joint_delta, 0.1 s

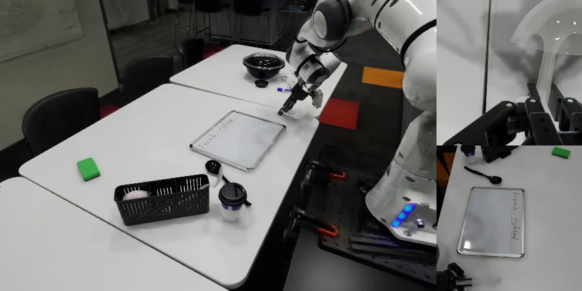R joints -45 68 -19 -79 78 138 -120, 422 -594 15, 51 2 -86, -5 100 0, 15. Camera 205 582 655, 34 -73 -59, -91 -42 0

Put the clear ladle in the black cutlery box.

R506492494494487498515485
